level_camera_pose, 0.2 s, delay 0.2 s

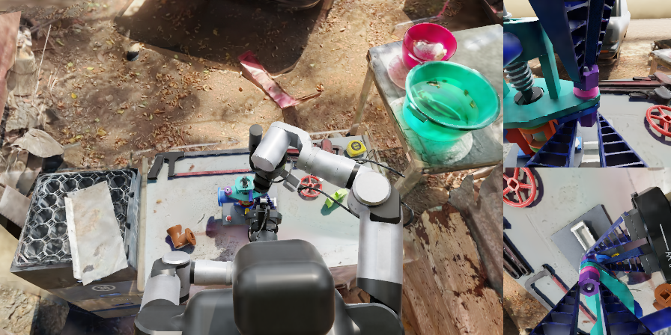R 24 1007 424, -1 100 -1, -47 -1 -89, 24. L 23 1067 413, 0 18 98, 100 0 0, 25. Camera 1204, -1 90 44, 100 2 0
R506752356499600499453499411024 L506767353500518598600500500025

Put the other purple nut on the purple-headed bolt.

R506752356499600499453499411039 L506767353500517598600500500010
